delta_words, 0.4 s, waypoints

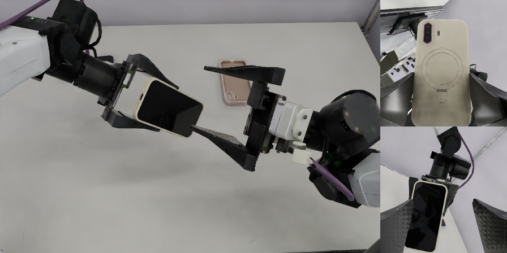R 30 404 336, -96 -29 7, 26 -68 68, 88. L -43 481 386, 84 54 -6, 40 -55 73, 75. Camera 707, 1 81 58, 100 -2 0

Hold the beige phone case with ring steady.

R right 0 tipaway 0 open 1 L right 13 up 62 near 19 tipnear 1 cw 3 tipright 19 close 13
